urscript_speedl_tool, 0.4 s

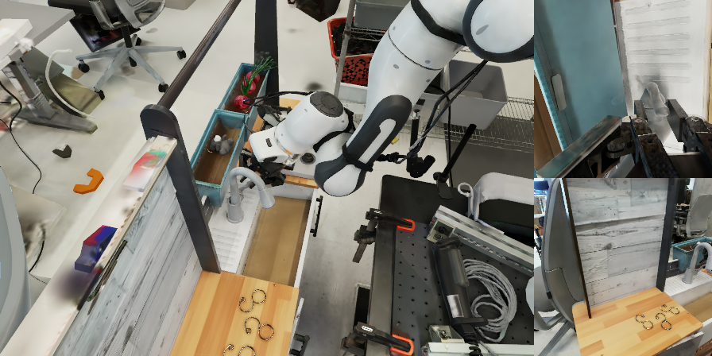R -50 734 596, -50 86 13, 81 51 -29, 27. Camera 945, 0 77 64, 100 0 0

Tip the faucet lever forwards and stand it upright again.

speedl(in_tool([-0.002, -0.024, 0.007, 0.11, 0.00, 0.01]), a=5)
rq_move(178)
